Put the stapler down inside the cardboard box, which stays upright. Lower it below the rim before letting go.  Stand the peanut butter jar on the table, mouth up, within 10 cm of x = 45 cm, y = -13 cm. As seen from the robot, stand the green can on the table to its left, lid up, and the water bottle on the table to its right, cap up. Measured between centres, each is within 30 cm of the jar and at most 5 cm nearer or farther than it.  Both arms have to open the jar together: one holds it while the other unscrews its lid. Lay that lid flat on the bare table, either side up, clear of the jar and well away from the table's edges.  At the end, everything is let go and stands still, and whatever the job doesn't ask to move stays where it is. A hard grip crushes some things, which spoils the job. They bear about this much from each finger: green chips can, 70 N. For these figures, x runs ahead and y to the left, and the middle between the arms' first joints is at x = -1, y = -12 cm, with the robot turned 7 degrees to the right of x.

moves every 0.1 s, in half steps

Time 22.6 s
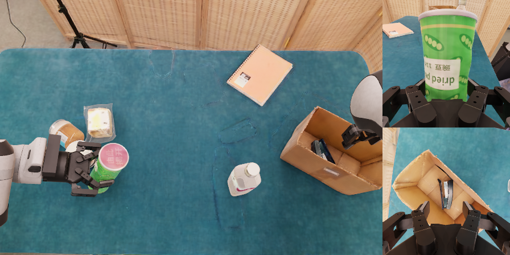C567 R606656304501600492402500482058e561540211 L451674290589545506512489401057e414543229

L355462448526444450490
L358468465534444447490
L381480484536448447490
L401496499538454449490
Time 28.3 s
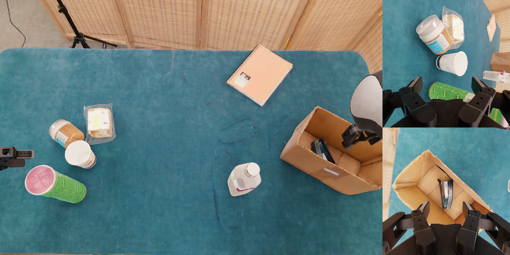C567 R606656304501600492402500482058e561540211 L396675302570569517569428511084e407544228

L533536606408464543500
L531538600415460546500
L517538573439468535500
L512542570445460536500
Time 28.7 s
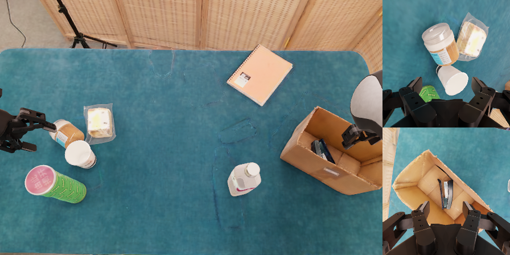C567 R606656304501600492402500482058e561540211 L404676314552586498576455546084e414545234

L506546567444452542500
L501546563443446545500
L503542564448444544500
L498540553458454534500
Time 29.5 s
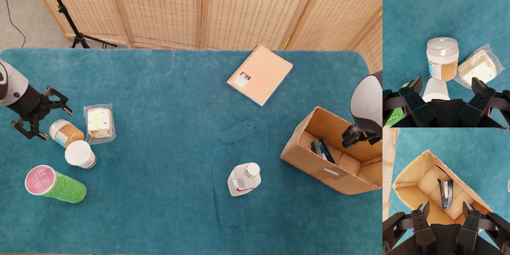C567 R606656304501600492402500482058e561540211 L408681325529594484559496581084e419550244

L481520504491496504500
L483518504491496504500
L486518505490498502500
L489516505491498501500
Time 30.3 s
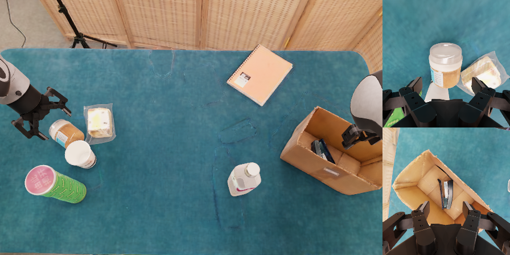C567 R606656304501600492402500482058e561540211 L406684326528594480558500582084e418552248

L500492497
L500492497
L499492496
L499494496
L501494494
L501494494
L502494496
L502494496
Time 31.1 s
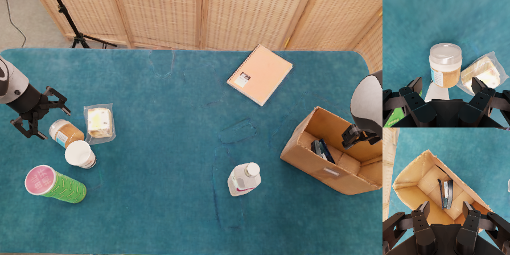C567 R606656304501600492402500482058e561540211 L405683326528594480558500582084e418552248

L502496496
L503500493
L503502493
L503502493
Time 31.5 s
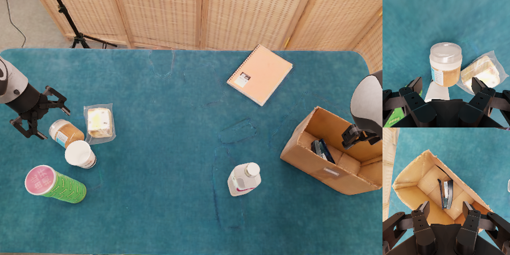C567 R606656304501600492402500482058e561540211 L405683326528594480558500582084e418552247

L502502496
hold
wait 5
L500512500
L500522497
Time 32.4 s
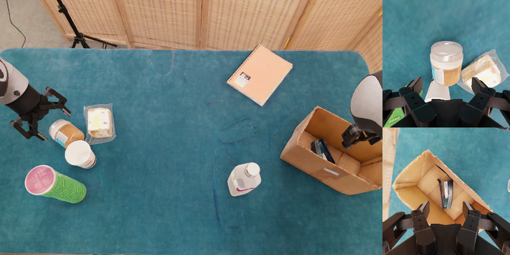C567 R606656304501600492402500482058e561540211 L406683325529594480558500582084e418552247

L506546491
L511568488501504502500
L515582487
L519592489
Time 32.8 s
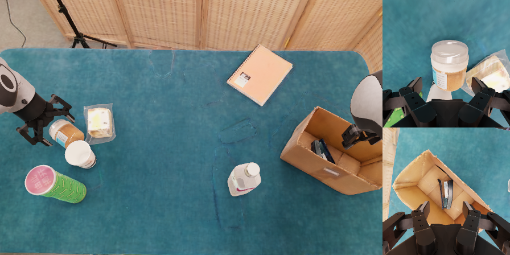C567 R606656304501600492402500482058e561540211 L407690322527594480558501581084e418553248

L517584493
L514574500
L511556505
L510542508
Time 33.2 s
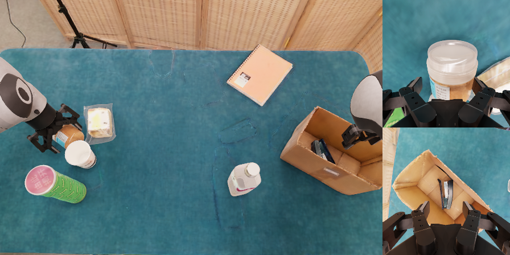C567 R606656304501600492402500482058e561540211 L409698320525594478559503580084e418556252

L507528510503500493460
L505520511503498493460
L504518512504498495460
L504516512502498496460
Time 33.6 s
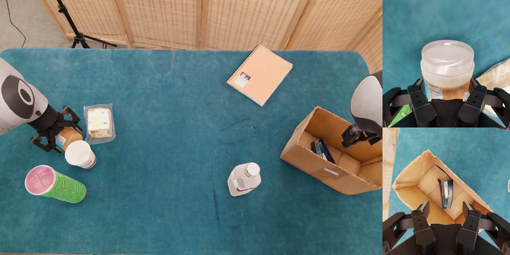C567 R606656304501600492402500482058e561540211 L409699320526594478559502581067e418556253

L504518512502500496460
L504518512502500496460
L502518510502500496460
L501518509
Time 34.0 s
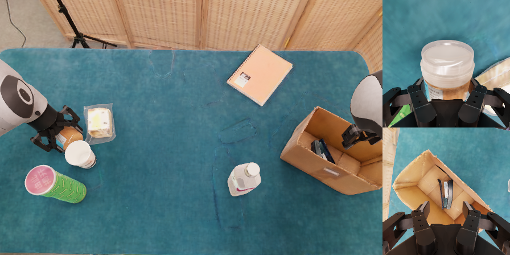C567 R606656304501600492402500482058e561540211 L410699320528594480559500581067e418556253

L500518507
L500518507
L500518507
L499510508
L495500511
L490480514
L484458519502504499490
L483426524512512499490
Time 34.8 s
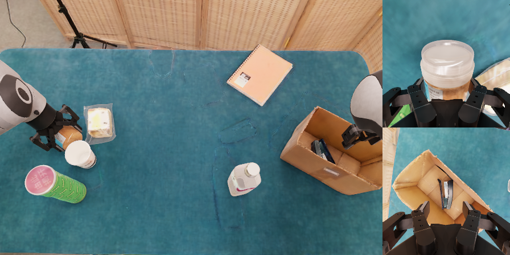C567 R606656304501600492402500482058e561540211 L409699321528594481559499580067e418556252

L486396525520522498490
R499498498500500500517 L505374521537536493490
R497498500500498500517 L522362514550548491490
R480488497498494501527 L553368499564556489490
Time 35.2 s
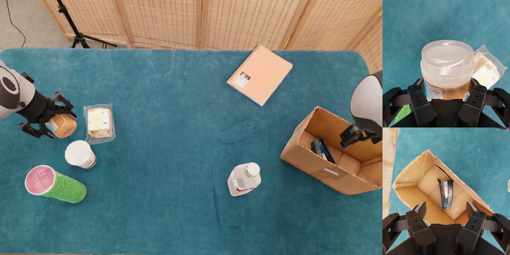C567 R606656304501600492402500482072e561540211 L409686328528596494573483566067e419550245

R465480495498490501515 L579380484571562489490
R429462494497482502510 L608400466574562490490
R400446490497476502500 L626416453575562491490
R365436485498468504500 L637434440571558494490
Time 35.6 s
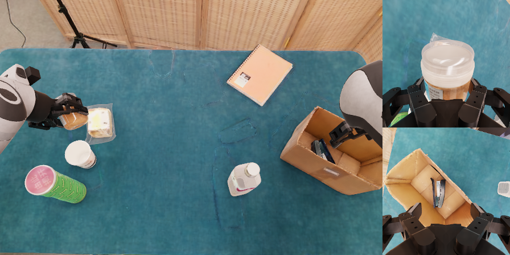C567 R597652304501599489403498475085e558539209 L425674328538590521586457529067e423542229

R342434481498464504500 L642448431568554496490
R326444476499460506500 L642462427565550498490
R372466475500472507500 L602468443544534501490
R369476475501472509500 L603474445544534501490
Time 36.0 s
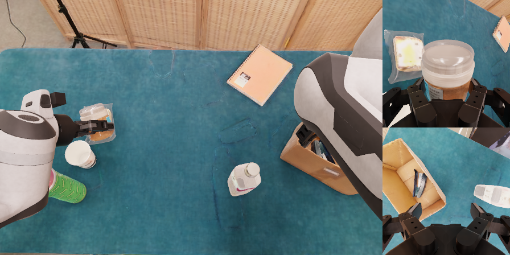C567 R575643303504599487409498459085e552537201 L444672319546581536588452495067e428539220

R361488476501470512500 L608480446548534498490
R335494474500466514500 L628486439557538497490
R315504474500462514500 L641502425559542497490
R307512470503460515500 L647510416561544496490
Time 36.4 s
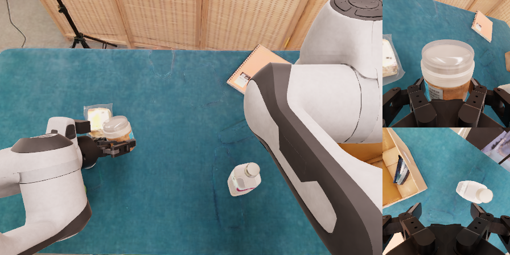C567 R552643301503599486417495444085e548537197 L460674310553571547585457469067e430538217

R312526466503458515500 L641524415568546496490
R319538466505458514500 L633538418573548495490
R326554468508458514500 L615560427575550499490
R329564469509458513500 L602582436578550499490
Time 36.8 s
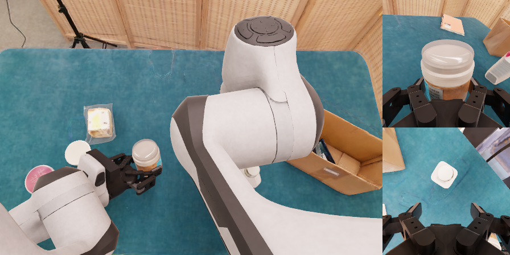C567 R525647297504599488431494427085e545537196 L478680297565554554574473438067e432540222

R332576469509458513500 L577590453570546499490e504576679
R333586471509458513500 L557594470562538498490
R341596475508456514500 L533576494545526498490
R350602478506456513500 L520556508532518497490
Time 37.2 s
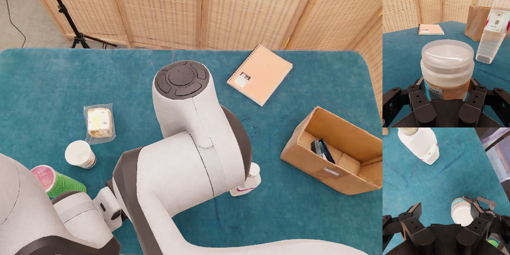C567 R501657291503600495449497414085e542538199 L485694289574540554561495421067e433550244

R378598486507458510500 L517524520521512495490
R404590492507462507500 L517498525514510492490
R437572501506470505500 L515482521509508491490
R461554503503478505500 L514474517509506491490
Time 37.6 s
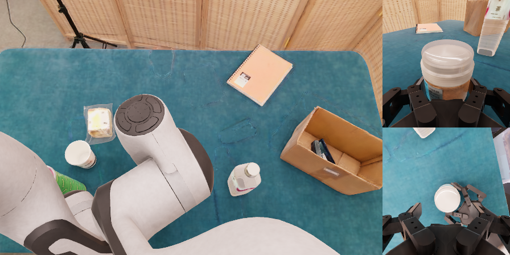C567 R486668289501600499465499406085e539539207 L486698290575539554559499419067e433555251

R479534505502486503500 L512474514509506491490
R489520508502492503500 L511474512507506493490
R490512507502494503500 L508478511505504494490
R490510507502496503500 L504484509504502495490
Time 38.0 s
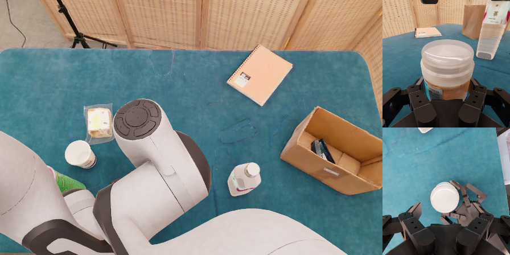C567 R485670289501600499468499405085e539540209 L487696291577536553557500418067e433555252

R492510506 L503488505
R492512506 L501492502
R493512505 L500496500
R497512502 L499496498
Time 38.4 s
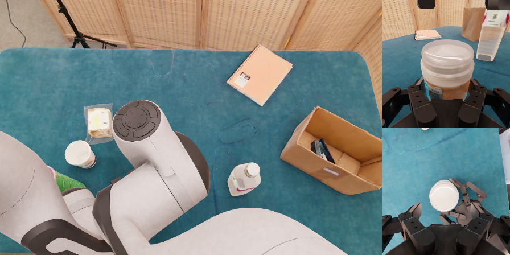C567 R484671289500600500469500405085e539540210 L488695292577534553557501418067e433555252

R500510503
R501506502
hold
hold
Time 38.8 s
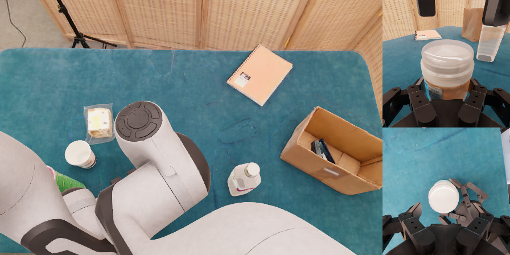C567 R484672289500600499470499405085e539541211 L488695292577534553557501418067e433555251

R500496500
R500494500
R501494502
R501496502
R501496502
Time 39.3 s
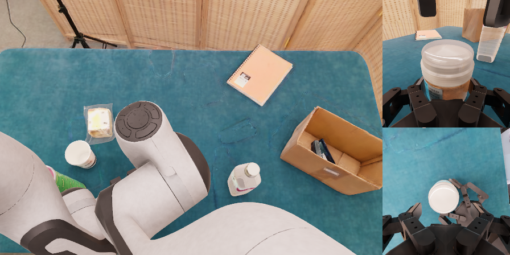C567 R484672289500600499470499405085e539541211 L488695292577534553557500418067e433555251

R501496502
R501496502
R500496500
R500496500
R500496500
R500496500
R500496500
R502496499
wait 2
R504510499 L500504500
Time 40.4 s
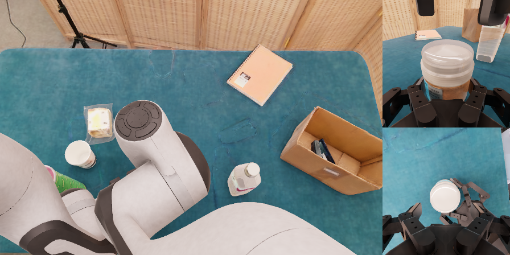C567 R484672290499600500470500405085e539541211 L487695292577534553557500418067e433555251

R504524499 L500508500
R506550501 L500516500
R508576501 L500524500
R504592499 L501532502
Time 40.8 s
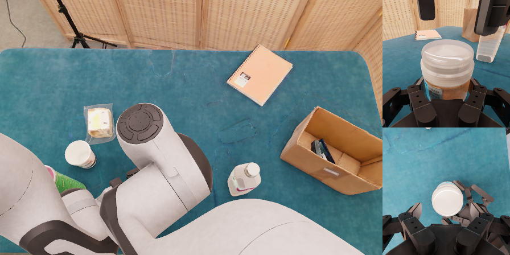C567 R486675291501600501471502404085e539541213 L487695292577534553557500418067e433555251

R500600497 L501538502
R494588495495504503500 L501540502
R490572497 L501540504
R490546497 L501536509
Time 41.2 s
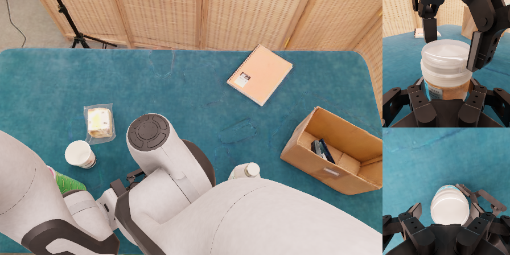C567 R487685290500600500471500404085e538544220 L487697290577535553557498418067e433556252

R490524500 L502532510
R491514501500504500460 L502528510
R490510502500504500460 L502526510
R491510501500504500460 L502524510
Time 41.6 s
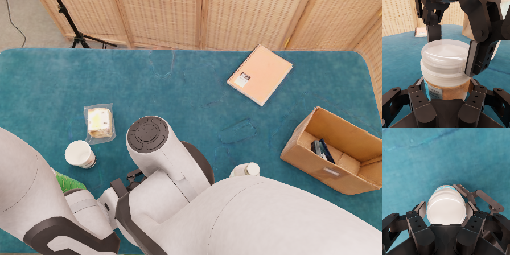C567 R486686289500600500472500404069e538545222 L487698291577535553557498418067e433557254

R493510505500504500460 L503524505
R496510505498504501460 L502522503
R495510503498504501460 L501522502
R492510503498504501460 L498522501
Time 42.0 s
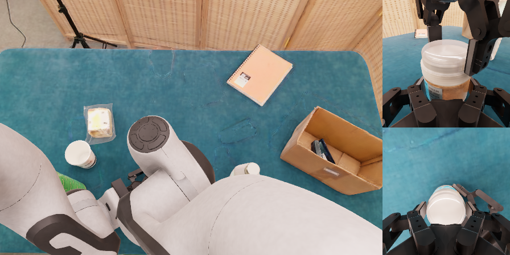C567 R487687290501600500471500404067e538545222 L488699292578533553557499418067e433558255

R490506502 L497518502
R490502502 L497514502
R491496504 L498510504
R490496502 L498510501
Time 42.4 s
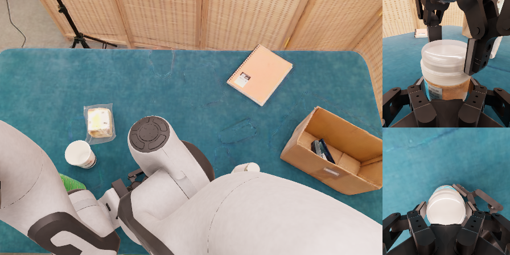C567 R486688290500600499470499405067e538545223 L487699292578533554557499418067e432560256

R491496501501484502490 L500510500
R493498500501468502490 L500510500
R493498500500432500490 L502510499
R494498499500398500490 L503510498
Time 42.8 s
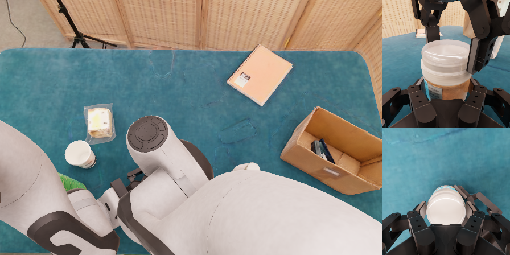C567 R486688290501600500486500401067e538546224 L487699292577533554557500418067e432560257

R496498498498378501490 L505510497
R497496495498372501490 L507510495
R498496494498368501490 L505508497
R497498492498368501490 L505510497
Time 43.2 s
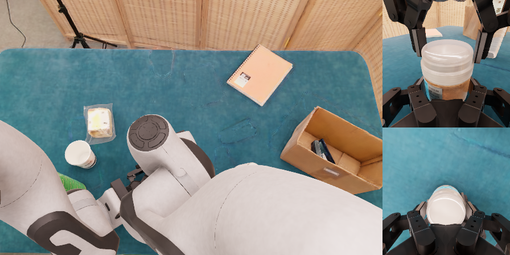C567 R486688291500600500547500412067e540546225 L487699292577533554557500418067e432560257

R499498491500368500490 L505510497
R498498490499368498490 L505510497
R499498488499368498490 L505510497
R501500487499368498490 L505510497
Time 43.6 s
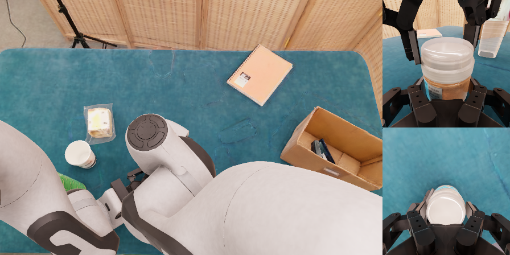C567 R485687291500600501591500459067e542546226 L487699292577533554557501418067e432560257

R502500486497390500490 L505510497
R502502486497412500490 L505510497
R505496487497444500490 L505510497
R507490485496466498490 L505510497
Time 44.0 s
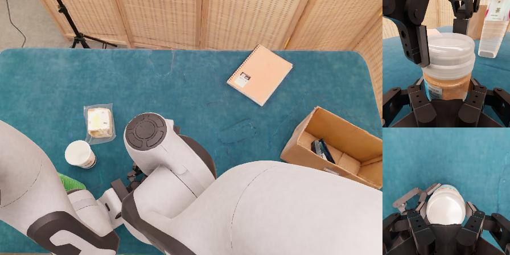C567 R485685291500600501600500498067e543546225 L487699292577533554557501418067e432560257

R507482485496482498490 L505510497
R507474485497488500490 L505510497
R507470485497492500490 L505510497
R507468485498492501490 L505510497
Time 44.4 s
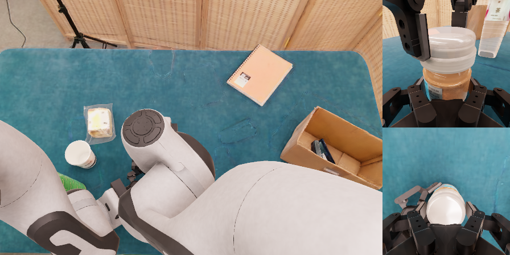C567 R485683291501600501600499502067e543545224 L487699292577533554557501418067e432560257

R507470485498494501490 L505510497
R510472486 L505510497
R520476483 L505510497
R529478482496496498490 L505510497
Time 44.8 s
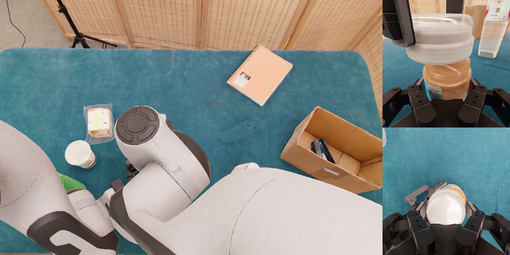C567 R482679292499600502600501502067e543544222 L487699292577533554557501418067e432560257

R532484483495496496490 L505510497
R532490483495496496490 L505510497
R529496482496496498490 L505510497
R529498482496496498490 L505510497
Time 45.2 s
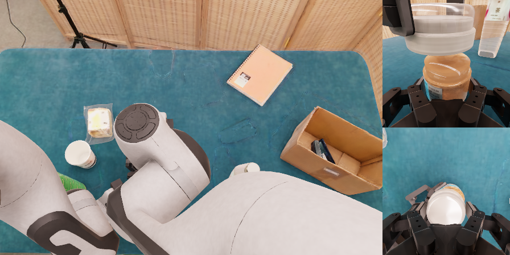C567 R482677292499600501600501502067e543543220 L487699292577533554557501418067e432560257

R529500482496496498490 L505510497
R529500482496496498490 L505510497
R527500483498496497490 L505510497
R521500485 L505510497
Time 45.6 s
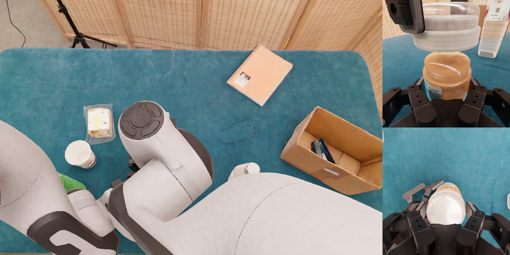C567 R484677291500600500600500503067e543543219 L487699292577533554557501418067e432560257

R512500486 L505510497
R506500491 L505510497
R499500496 L505510497
L505510497
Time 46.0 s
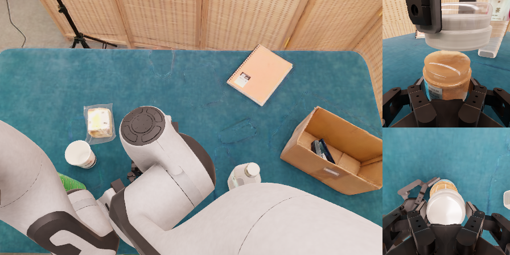C567 R486677289501600500600499504067e542542217 L487699292577533554557501418067e432560257

R497502502 L505510497
R495502503 L505510497
R495502503 L505510497
R495502503 L505510497
R495502503 L505510497
R495502503 L505510497
R495502503 L505510497
R495502503 L505510497
R497502502 L505510497
R497502502 L505510497
R497502502 L505510497
L505510497
L505510497
R497498510 L505510497
R497494520 L505510497
R495488555 L505510497
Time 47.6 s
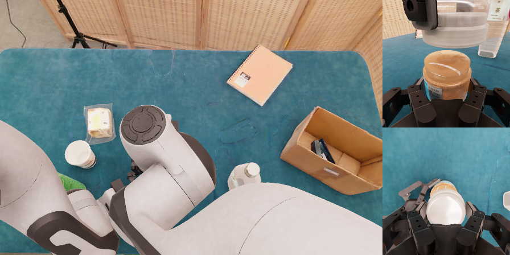C567 R486676291501600501600499504067e543542218 L487699292577533554557501418067e432560257

R492484586 L505510497
R493506625 L505510497
R493530654 L505510497
R492572659494496499490 L505510497
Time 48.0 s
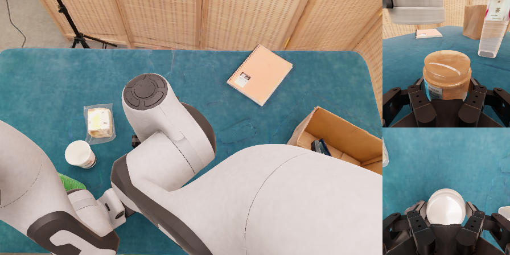C567 R486674307500600502600500504067e544547226 L487699292577533554557501418067e432560257

R492606655494498499490 L505510497
R489626627494498499490 L505510497
R487630600 L505510497
R487610568 L505510497
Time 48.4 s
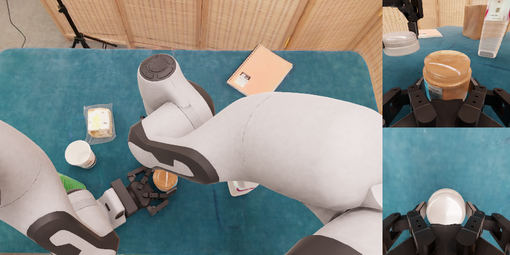C567 R486691323498600499600502504067e545561246 L487699292577533554557501418067e432560257

R486586546 L505510497
R489556532504500495490 L505510497
R493538525505500494490 L505510497
R498520521507502493490 L505510497
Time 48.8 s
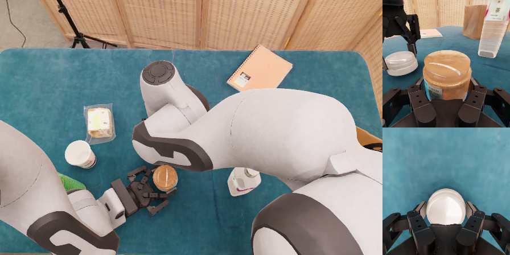C567 R485701326498600497600502505067e544569253 L487699292577533554557501418067e432560257

R499512520508502494490 L505510497
R504502512507502495514 L502506496495502503514
R507494503507500495514 L497500495495502503514
R507494503507500495518 L497500495495502503518
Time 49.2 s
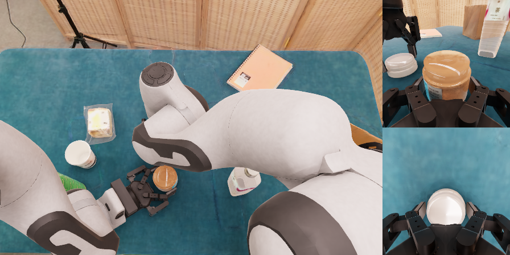C567 R484702326498600497600502504076e543570253 L487699292578533554557501418076e432560257

R507494503507500495514 L497500495495500503513
R508494501507500495500 L498500497
R508494501507500495500 L498500497
R508494501507500495500 L498500497
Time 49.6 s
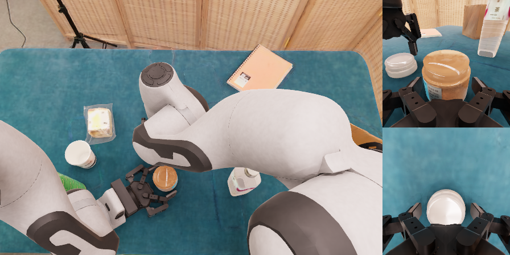C567 R484702326499600498600501504085e543570253 L487700292578533554557501418085e432560257

R507494500 L498500497
R506494498
R505494497 L500494500
R505494497 L501492502
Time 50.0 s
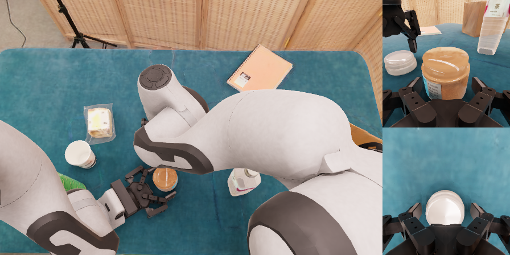C567 R485702327500600500600500504085e543569253 L486701291577535553556501417085e432560257

R505492497 L501490502
R503488498 L497488500
R502482499 L492484496
R499470498 L481478487
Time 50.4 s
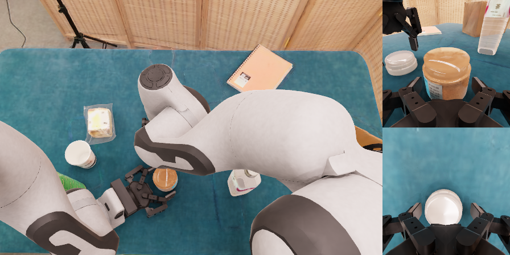C567 R485701327500600501600500504085e544568252 L486700292577535553556501417085e432559256

R499458498 L468474476
R499442496 L451464461
R501428494 L435456450
R501426492 L433452450
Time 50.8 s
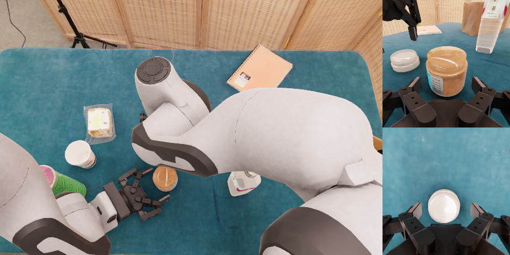C567 R486693328501600503600499505085e545564249 L481698288577537553556501417085e430556253

R499430488493502500500 L436450454
R498448487491500501500 L452456463501498494500
R497464485492498503500 L468462469501500494500
R495482486491498504500 L484470477503500493500
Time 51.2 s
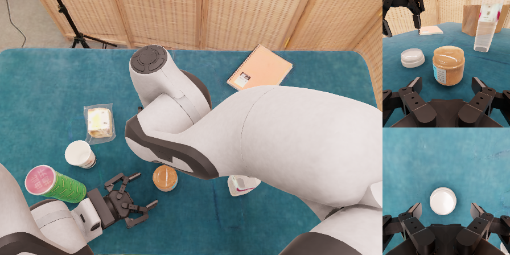C567 R486684328502600504600497503085e545560245 L474695284576537553557501418085e427552248

R495494486491498504500 L493476483501500492500
R494500487491498504500 L495480486500500493500
R492500489491498504500 L496482488500500493500
R492500489491498504500 L496482488500500493500
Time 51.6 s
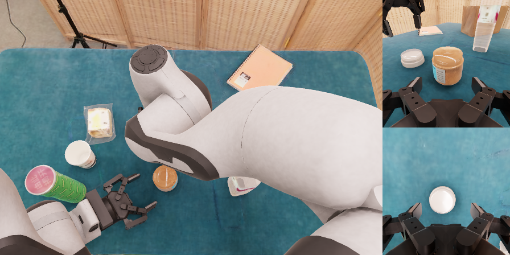C567 R486684327502600503600497503085e545560245 L474694284577537552556501417085e426552247

R491498491492498506500 L495482489503500493500
R491498494493498505500 L494484492501498494500
R494498499 L495488493
R496498501 L498492497
